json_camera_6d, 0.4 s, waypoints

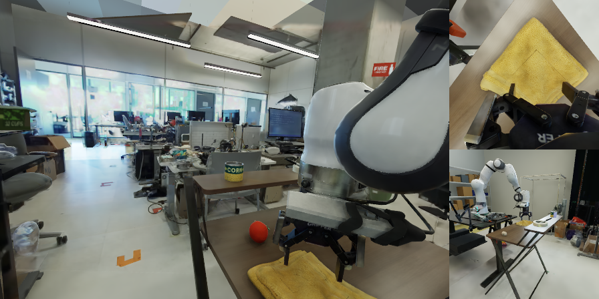R 168 237 354, -6 99 16, -94 -11 33, 89. Camera 329, 6 -99 -16
{"arm": {"position": [0.168, 0.237, 0.354], "rotation": [-0.341, 0.128, -0.931, -0.938, -0.106, 0.329], "gripper": 0.089}}

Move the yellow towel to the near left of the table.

{"arm": {"position": [0.176, 0.178, 0.344], "rotation": [-0.341, 0.129, -0.931, -0.939, -0.106, 0.328], "gripper": 0.089}}
